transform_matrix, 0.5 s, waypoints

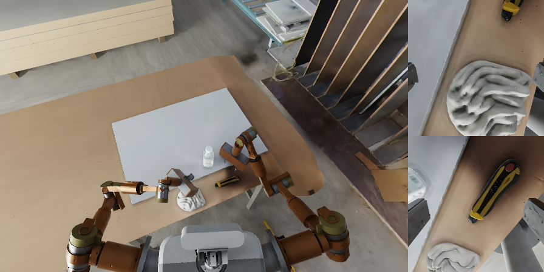R 451 -153 161, 7 5 -100, -66 -75 -8, 66. L 364 68 140, 30 -40 -87, -78 -62 2, 84. Camera -103 29 1307, 55 -3 -83, -5 -100 0
right matrix: 0.746 -0.662 0.067 0.451 -0.665 -0.745 0.049 -0.153 0.018 -0.081 -0.997 0.161; gripper: 0.066
left matrix: 0.547 -0.781 0.301 0.364 -0.672 -0.625 -0.398 0.068 0.499 0.016 -0.866 0.140; gripper: 0.084

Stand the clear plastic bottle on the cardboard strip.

right matrix: 0.926 -0.071 0.370 0.500 -0.071 -0.997 -0.014 -0.070 0.370 -0.013 -0.929 0.245
left matrix: 0.634 -0.710 0.306 0.354 -0.643 -0.705 -0.299 0.127 0.428 -0.007 -0.904 0.160
